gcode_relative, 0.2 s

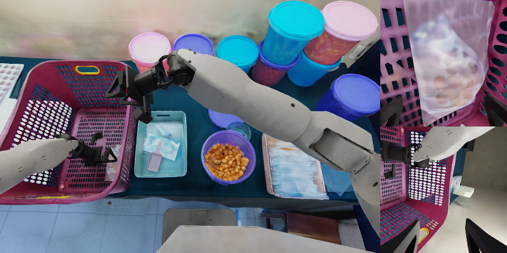R 457 275 448, -15 89 -43, -10 42 90, 49. L 376 449 37, -8 -44 -90, 2 -90 44, 89. Base. Head 0 66. Camera 166 61 896, 41 1 -91, 1 -100 0

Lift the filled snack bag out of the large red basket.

T1 G91 G1 X0.0 Y0.0 Z0.0 A0.0 B0.0 C0.0 S50.3
T2 G91 G1 X1.3 Y-0.2 Z0.7 A0.0 B0.0 C0.0 S89.7
